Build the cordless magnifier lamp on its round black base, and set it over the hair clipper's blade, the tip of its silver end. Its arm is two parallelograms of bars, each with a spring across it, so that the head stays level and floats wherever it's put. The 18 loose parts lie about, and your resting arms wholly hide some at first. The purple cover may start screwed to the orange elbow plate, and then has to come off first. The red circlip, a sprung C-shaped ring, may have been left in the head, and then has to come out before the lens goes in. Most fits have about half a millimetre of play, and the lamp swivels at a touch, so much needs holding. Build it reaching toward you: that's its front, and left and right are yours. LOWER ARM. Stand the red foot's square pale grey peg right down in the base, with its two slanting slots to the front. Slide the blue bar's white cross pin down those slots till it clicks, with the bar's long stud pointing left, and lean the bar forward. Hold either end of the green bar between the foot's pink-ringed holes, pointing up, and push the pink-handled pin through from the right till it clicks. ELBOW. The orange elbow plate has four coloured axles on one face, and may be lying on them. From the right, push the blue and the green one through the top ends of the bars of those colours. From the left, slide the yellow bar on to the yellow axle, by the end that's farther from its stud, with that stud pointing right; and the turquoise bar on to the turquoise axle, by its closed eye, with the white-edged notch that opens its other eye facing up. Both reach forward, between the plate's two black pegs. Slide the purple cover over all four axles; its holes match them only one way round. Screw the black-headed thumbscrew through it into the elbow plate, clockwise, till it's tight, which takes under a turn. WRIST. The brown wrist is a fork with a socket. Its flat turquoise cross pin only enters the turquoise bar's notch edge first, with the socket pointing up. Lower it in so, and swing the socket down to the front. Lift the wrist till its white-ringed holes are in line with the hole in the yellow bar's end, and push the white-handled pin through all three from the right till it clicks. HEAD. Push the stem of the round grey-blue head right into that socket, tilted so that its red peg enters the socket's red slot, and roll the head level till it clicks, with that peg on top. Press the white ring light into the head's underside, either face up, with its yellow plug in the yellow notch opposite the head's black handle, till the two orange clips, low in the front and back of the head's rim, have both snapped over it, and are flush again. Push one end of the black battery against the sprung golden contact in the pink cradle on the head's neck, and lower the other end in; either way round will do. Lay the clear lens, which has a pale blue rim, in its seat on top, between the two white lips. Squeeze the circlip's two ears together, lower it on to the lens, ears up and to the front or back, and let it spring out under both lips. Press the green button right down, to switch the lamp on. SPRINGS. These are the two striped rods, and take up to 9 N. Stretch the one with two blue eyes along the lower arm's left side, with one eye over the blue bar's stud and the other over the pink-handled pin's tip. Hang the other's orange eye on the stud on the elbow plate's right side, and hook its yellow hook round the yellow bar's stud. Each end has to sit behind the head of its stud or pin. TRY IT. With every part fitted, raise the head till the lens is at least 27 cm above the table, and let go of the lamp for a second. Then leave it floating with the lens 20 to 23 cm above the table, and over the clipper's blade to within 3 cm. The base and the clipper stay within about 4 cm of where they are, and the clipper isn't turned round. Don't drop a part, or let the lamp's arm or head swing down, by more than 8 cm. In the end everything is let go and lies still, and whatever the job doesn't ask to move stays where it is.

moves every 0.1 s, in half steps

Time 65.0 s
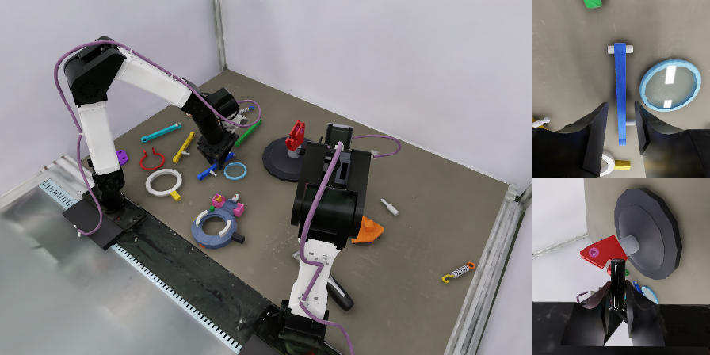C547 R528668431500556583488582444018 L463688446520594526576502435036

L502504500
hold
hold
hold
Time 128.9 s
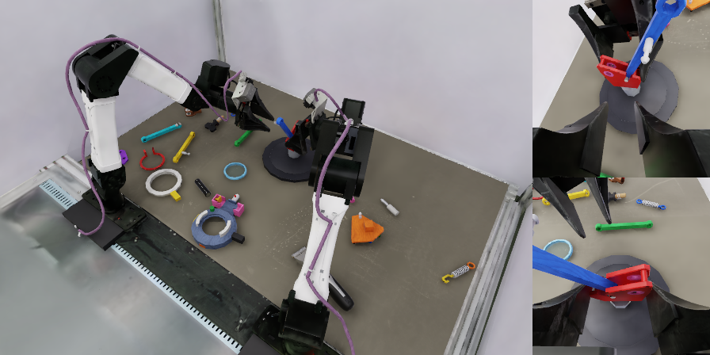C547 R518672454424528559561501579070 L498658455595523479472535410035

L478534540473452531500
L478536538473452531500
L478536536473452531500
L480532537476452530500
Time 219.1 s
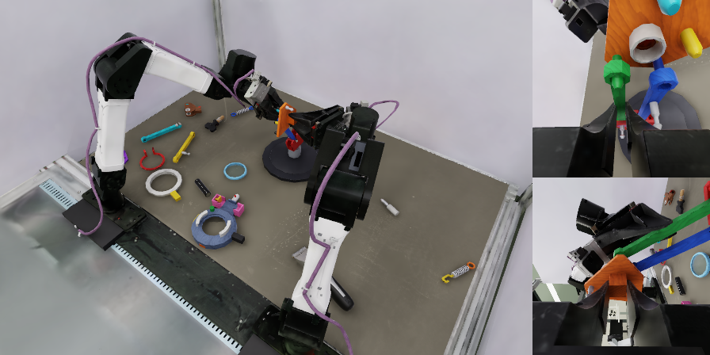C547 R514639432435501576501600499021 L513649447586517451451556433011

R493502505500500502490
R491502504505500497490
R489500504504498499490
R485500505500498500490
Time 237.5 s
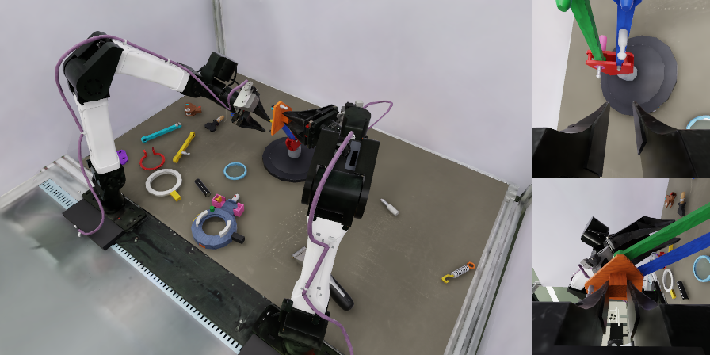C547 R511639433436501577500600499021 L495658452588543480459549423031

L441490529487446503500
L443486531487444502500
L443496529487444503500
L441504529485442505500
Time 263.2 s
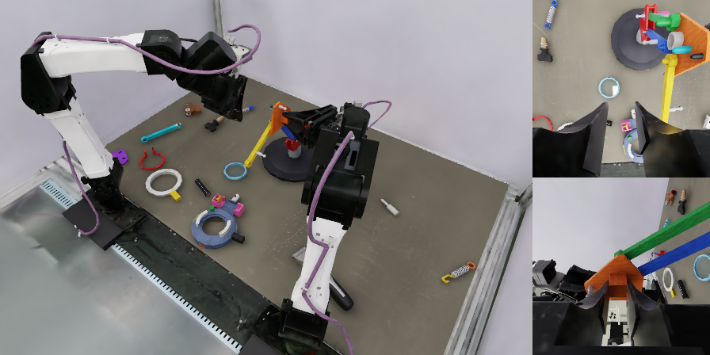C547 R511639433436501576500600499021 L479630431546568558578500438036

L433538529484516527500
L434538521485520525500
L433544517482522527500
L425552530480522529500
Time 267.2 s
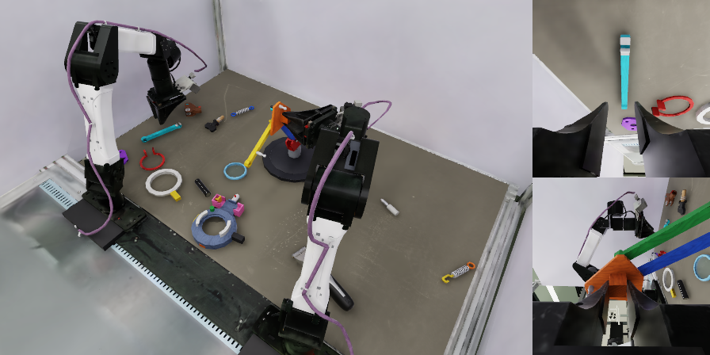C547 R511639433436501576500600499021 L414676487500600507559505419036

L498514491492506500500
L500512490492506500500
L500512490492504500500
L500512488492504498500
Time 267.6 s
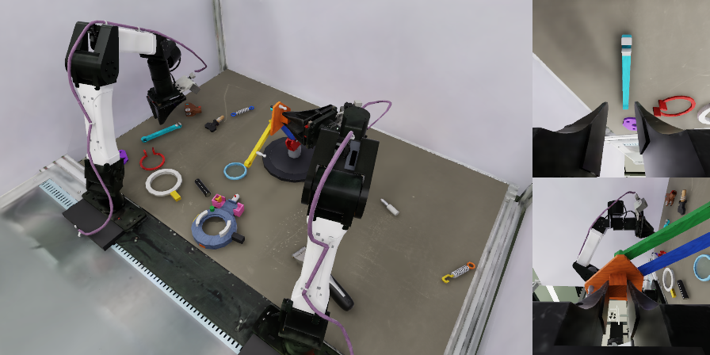C547 R511639433436501577500600499021 L414677487500600506558505419036

L500512488492504498500
L500510488492504498500
L500508488494502499500
L500506488494500499500
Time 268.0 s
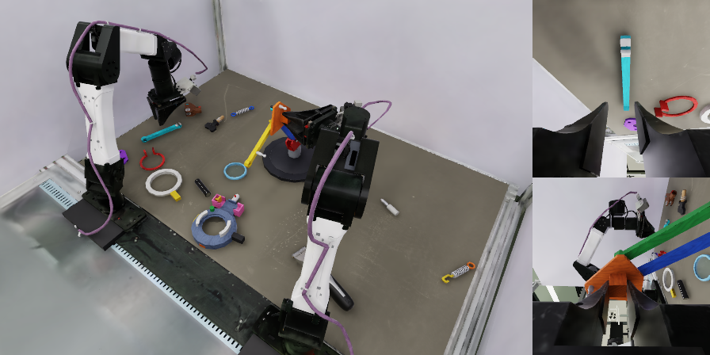C547 R511639433436501576500600499021 L414678487499600505556505418036

L502504490
L502502490
L502502492
L499502494
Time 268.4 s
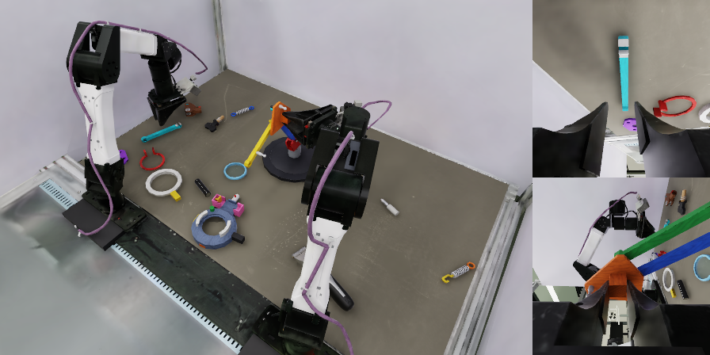C547 R511639433436501577500600499021 L414678487500600504556503417036

L499502494
L499502496
L499502496
L499502496
hold
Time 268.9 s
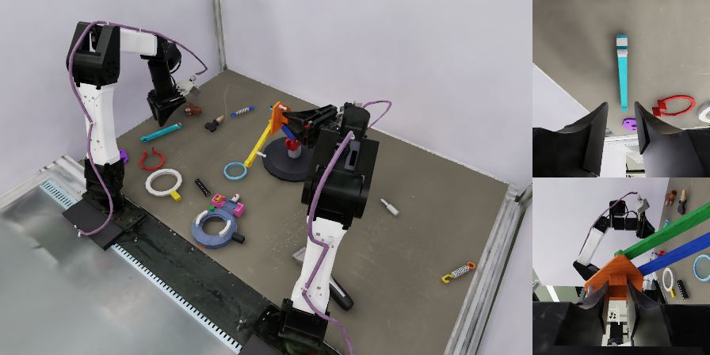C547 R511639433436501577500600499021 L414678486500600504556503418036

hold
hold
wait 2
L504516501
L506530499
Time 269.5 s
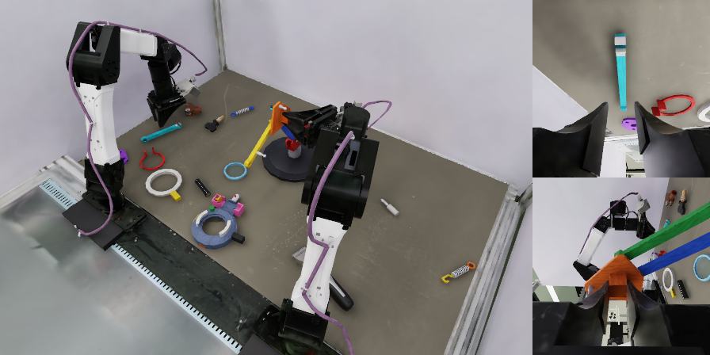C547 R511639433436501577500600499021 L413679485500600502556502417036

L508540500
L509540506
L509530514506498499500
L509524516509498498500
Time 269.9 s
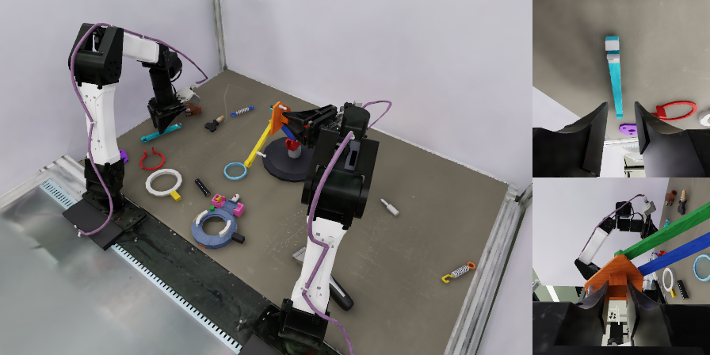C547 R511639433436501577500600499021 L413684484499600500557500418036

L511520517509498498500
L509522514507500497500
L509518514506500499500
L509520514
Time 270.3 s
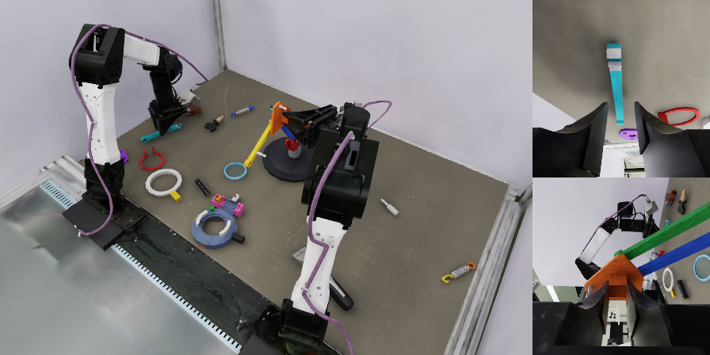C547 R511639433436501577500600499021 L413687484500600501557501418036

L510520512
L508520512
L508514512
L508508512
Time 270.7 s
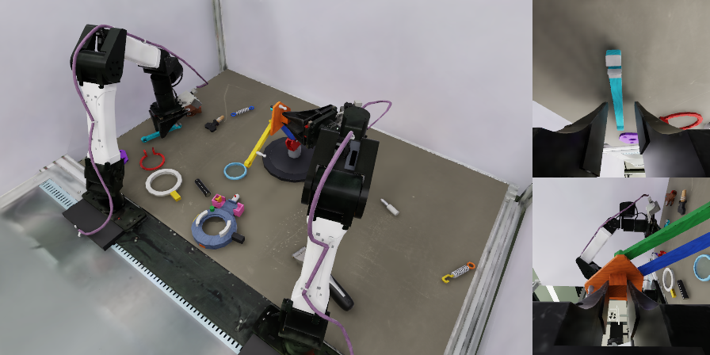C547 R511639433436501577500600499021 L413689484500600501557501418036

L510506512
L508504512
L508504510
L508504510
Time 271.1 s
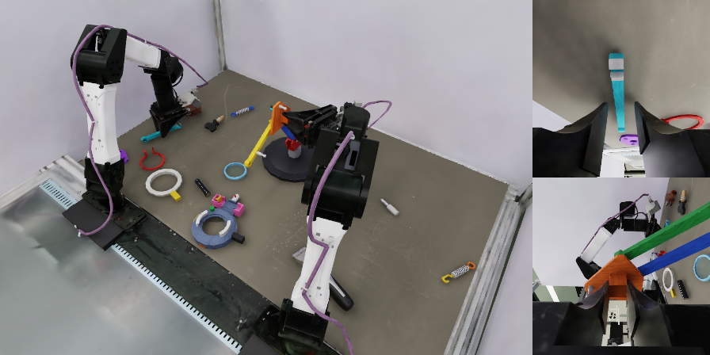C547 R511639433436501577500600499021 L413689485500600503557502418036

L507502506
L503502505
L502500502
hold
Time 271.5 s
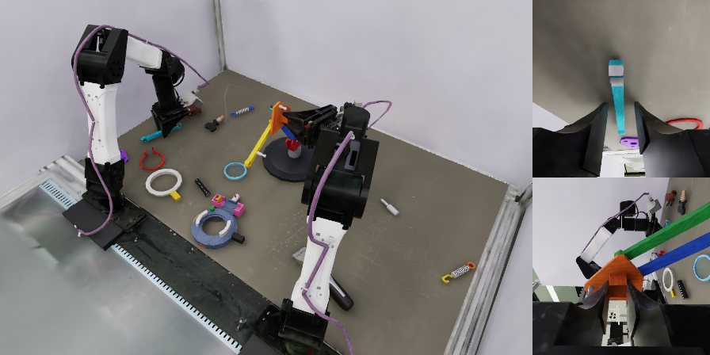C547 R511639433436501577500600499021 L414689485500600503557503418036

hold
hold
L498498500500500500465
L498498502500500500465
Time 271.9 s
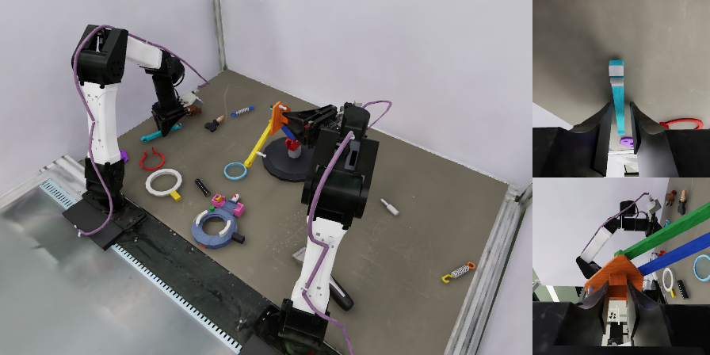C547 R511639433436501577500600499021 L414689485500600504557503418017

L498498500500500500477
L498498500500500500492
L498498500500500500491
L498498500500500500491
L501464494498506500491
L505428487498512502491
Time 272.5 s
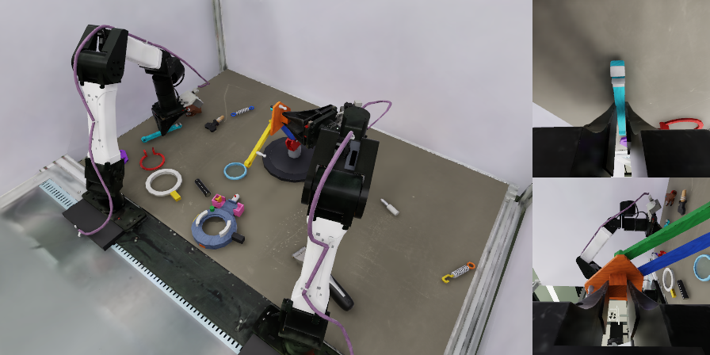C547 R511639433436501577500600499021 L414689485500600503557502418010

L514426480500526500491
L525430477504540501491
L529448469504552499491
L526468462502556500491
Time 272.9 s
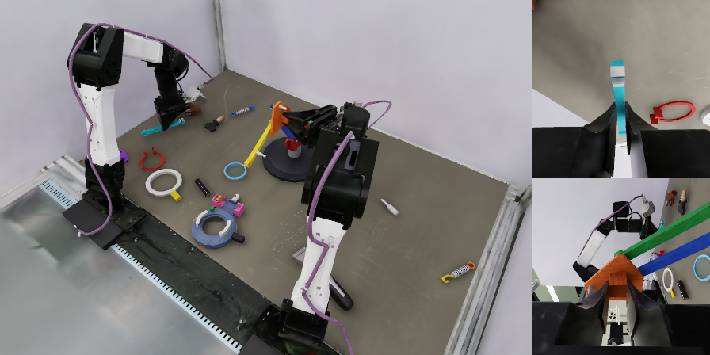C547 R511639433436501577500600499021 L419682482501600504543503410010

L519484455500558502491
L517488457500558502491
L522484464502558500492
L523482468504558499491
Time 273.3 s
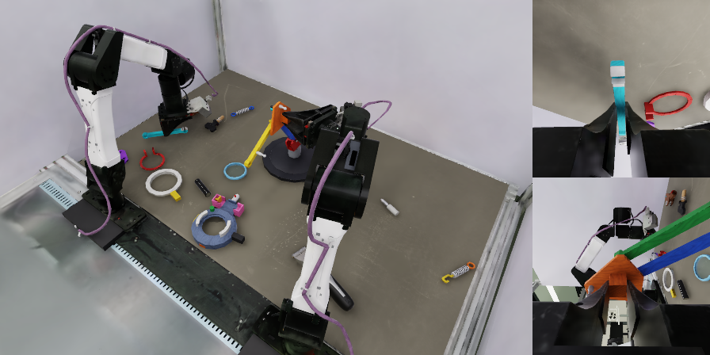C547 R511639433436501577500600499021 L422682474500600500519500402010

L524482470504558499491
L524486470504560499492
L526486473506560499492
L526488473506560499491
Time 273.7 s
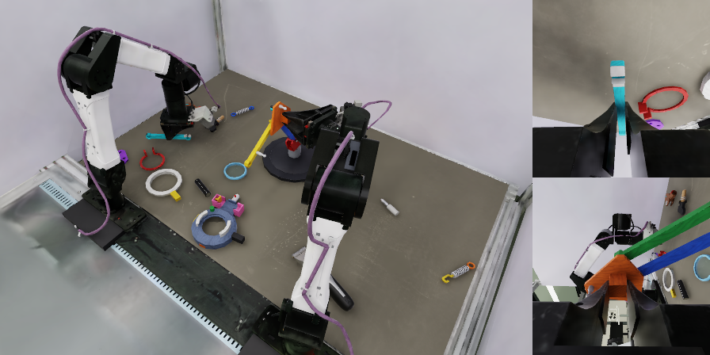C547 R511639433436501577500600499021 L425682467500600499493499400010

L526486473506558499492
L528486475507558497492
L528488473505558497492
L526490473505558497492
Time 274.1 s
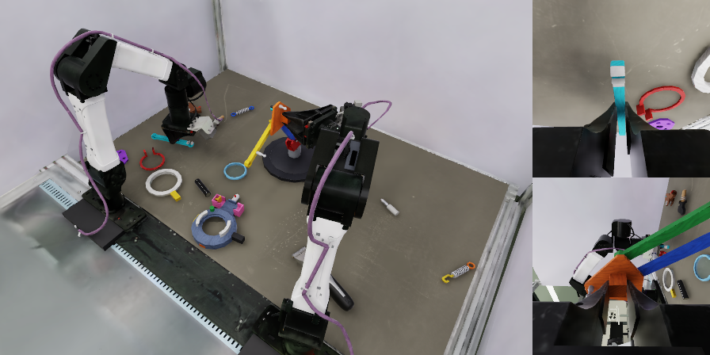C547 R511639433436501577500600499021 L429682462500600499467499406010

L526490471504558499492
L526492471504558499492
L520492482505544497492
L514500491505532497492
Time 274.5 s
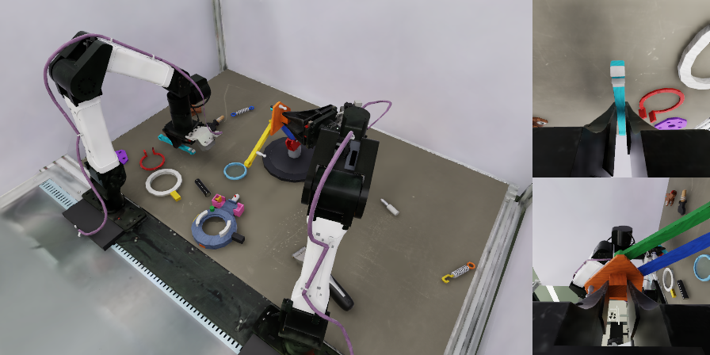C547 R511639433436501577500600499021 L432682456500600499446499416010

L509508498505522497492
L509512498505518497492
L509514498505516497492
L509512498505514497492
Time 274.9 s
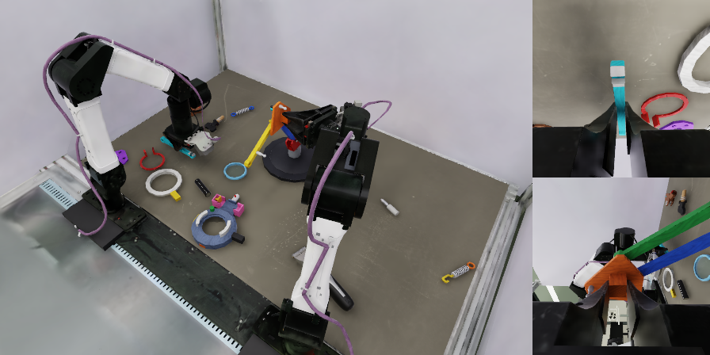C547 R511639433436501577500600499021 L432685455500600500441500420010

L508512500502514498492
L509512498502514498492
L506510499502512498492
L505510497502510500492
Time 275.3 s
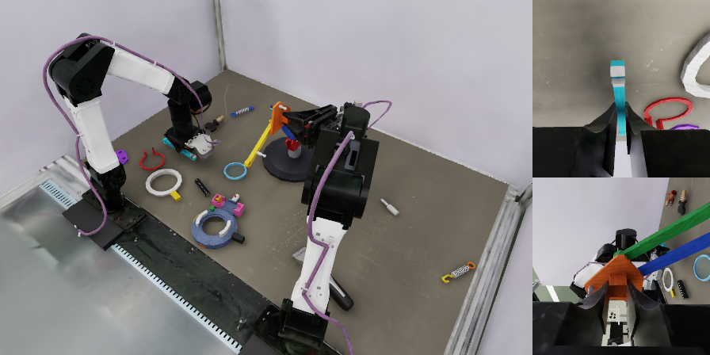C547 R511639433436501577500600499021 L433686455501600501438501422010

L502506498500508500492
L502504498500508500492
L500504498500506500492
L500502498500506500492
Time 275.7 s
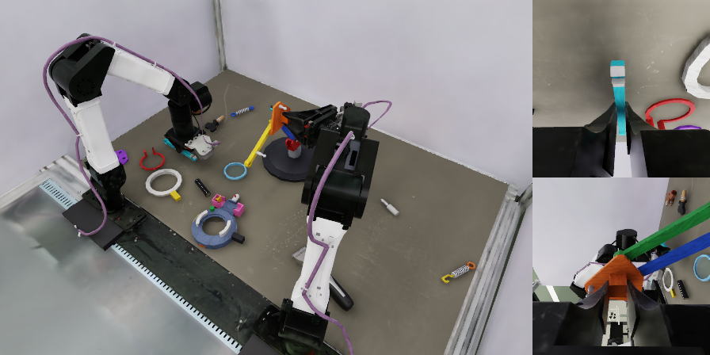C547 R511639433436501577500600499021 L433687455502600501437502423010

hold
hold
hold
hold
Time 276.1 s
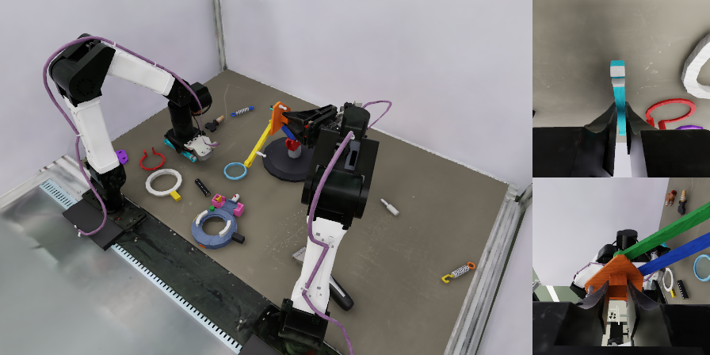C547 R511639433436501577500600499021 L433687455502600501435502424010

hold
L500504500
L500510500
L500514502502502502492
L500518502
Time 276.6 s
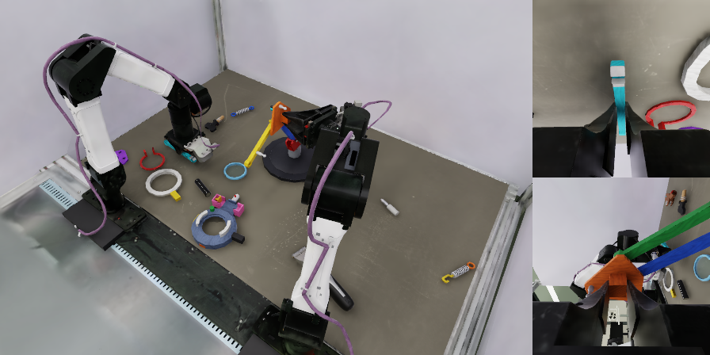C547 R511639433436501577500600499021 L433688455502600501435502424010

L500514502
L498510502
L500506502
L500504502
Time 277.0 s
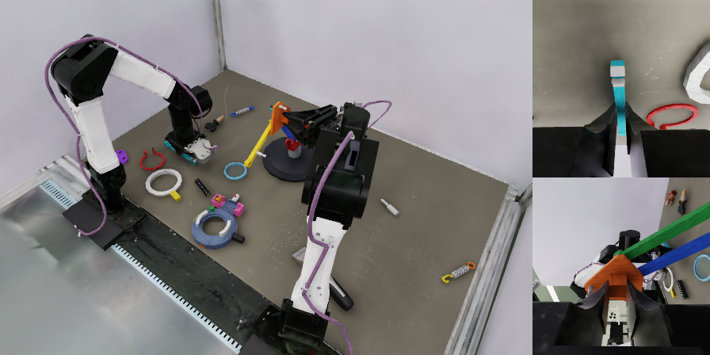C547 R511639433436501577500600499021 L433689455501600501434502425010

hold
L498504502
hold
hold
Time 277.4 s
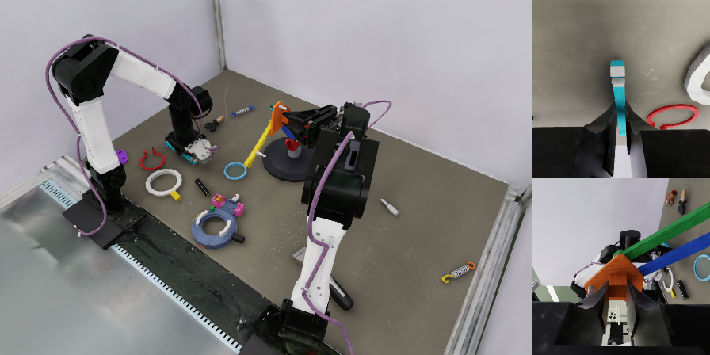C547 R511639433436501577500600499021 L433689455501600501434502425010

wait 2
L500500500500500500514
L500500500500500500514
L500500500500500500513
hold
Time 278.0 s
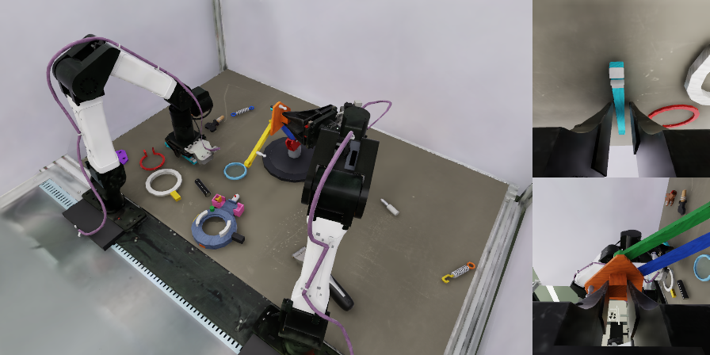C547 R511639433436501577500600499021 L433690455500600501434501425023

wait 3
L500462498
L498426498500496500500
L500416498502482498500
L502416502504466499500
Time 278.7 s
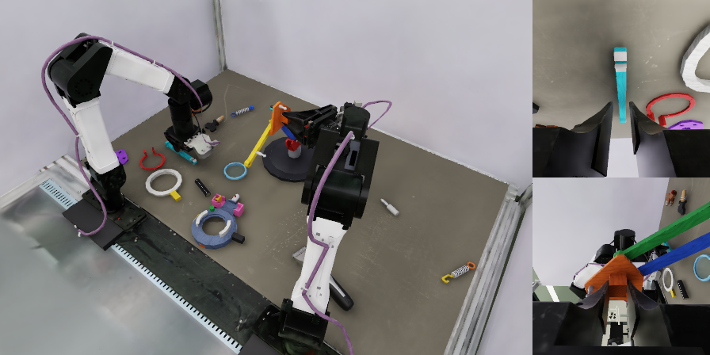C547 R511639433436501577500600499021 L434683456501600502436503423023

L496448497504452501513
L489472492501444504513
L489484494503438505509
L492488498505436503500
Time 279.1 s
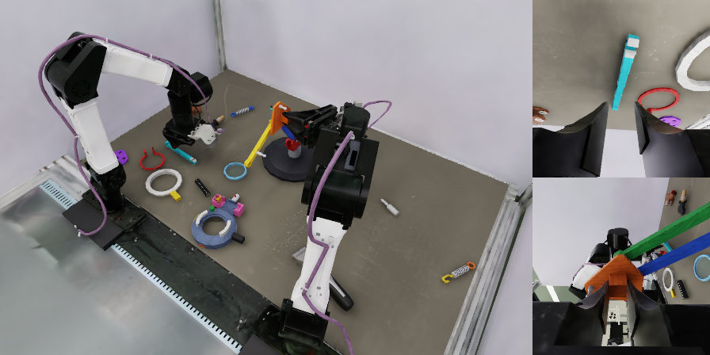C547 R511639433436501577500600499021 L433679456500600504455504411035

L494490501505436503500
L496490501506436501500
L498490502506436501500
L497490504508434502500
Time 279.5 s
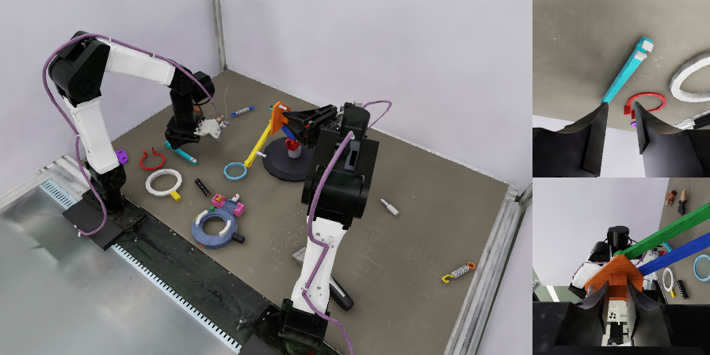C547 R511639433436501577500600499021 L433679456498600506480506402035

L497490504508434502500
L495490505508434502500
L495490505508434500500
L495490505510434500500
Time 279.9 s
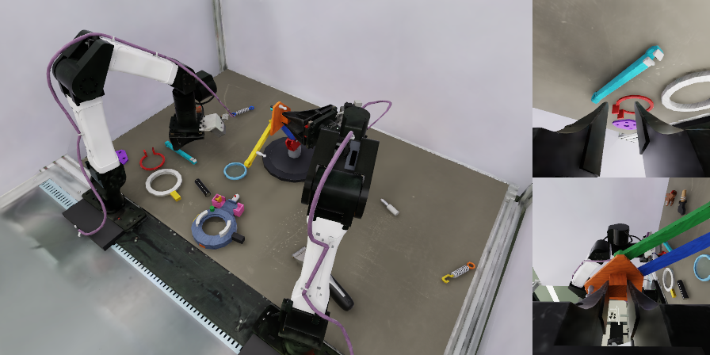C547 R511639433436501577500600499021 L434679456495600508506509401035

L497490505510434500500
L496490507510434500500
L496490509511434498500
L496492509511434498500
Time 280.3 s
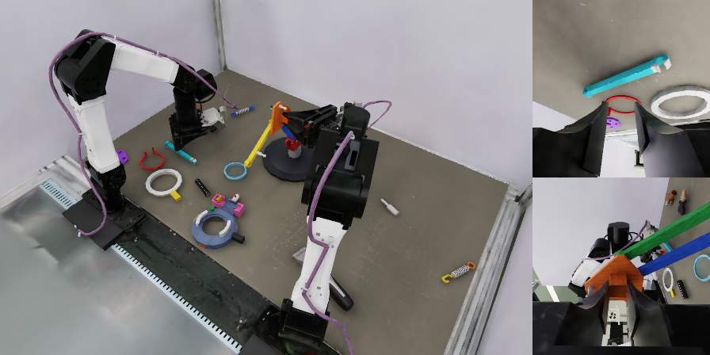C547 R511639433436501577500600499021 L433679456493599510532512406035

L496492509513434498500
L498490510513434498500
L500490510510450500500
L500490510508464500500
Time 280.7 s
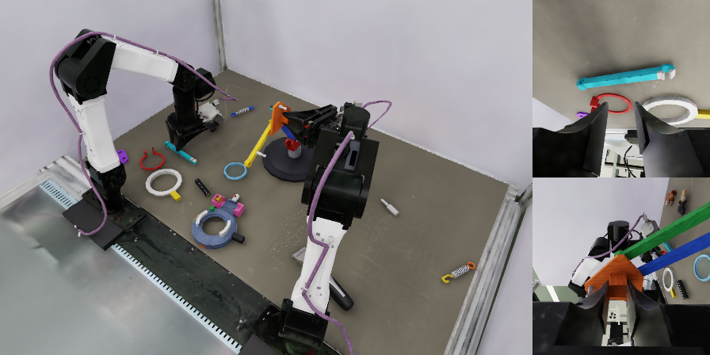C547 R511639433436501577500600499021 L433679457490599512554515417035

L500492510506478501500
L498492510504486501500
L498492510504488501500
L498492510504490501500
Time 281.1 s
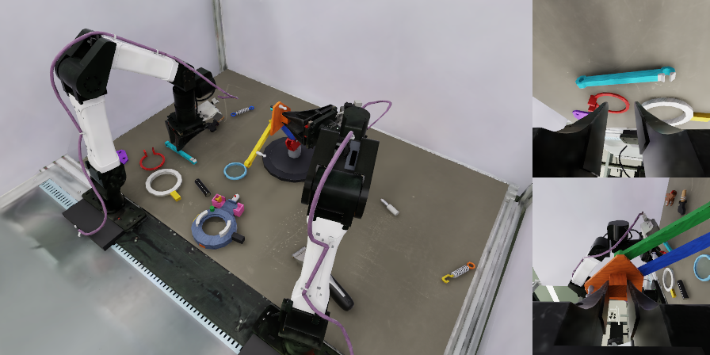C547 R511639433436501577500600499021 L433679457490599513558516420035

L498492510502492500500
L499494506
hold
hold
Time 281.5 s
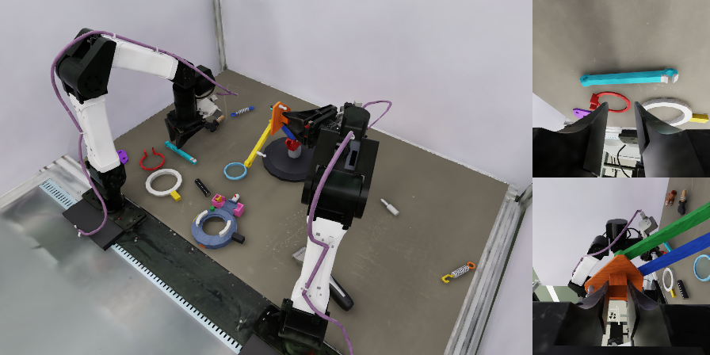C547 R511639433436501577500600499021 L433678459489599513560517422035

hold
hold
L500500500504486499500
L500500502506470499500
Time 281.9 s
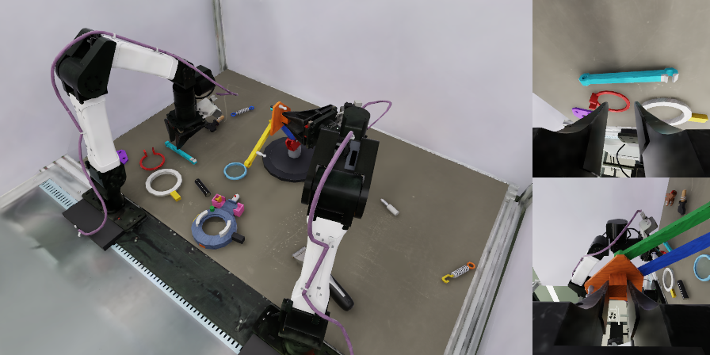C547 R511639433436501577500600499021 L433678458489598513562517424035

L500500502509456498500
L497500504511450498500
L497500504513446497500
L499500504513444497500
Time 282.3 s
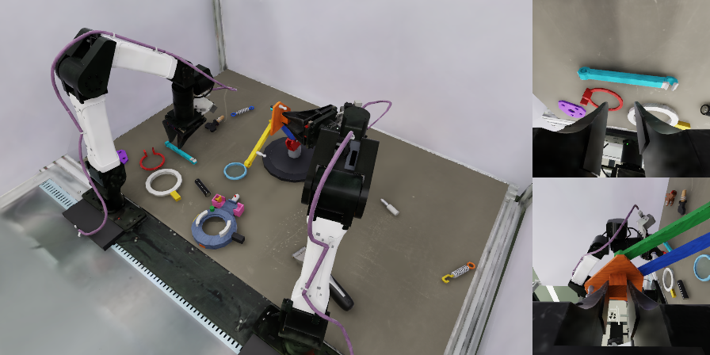C547 R511639433436501577500600499021 L432678459486598515579520443035

L499500504513442497500
L497498504513442497500
L499498504515442495500
L497498504515442495500
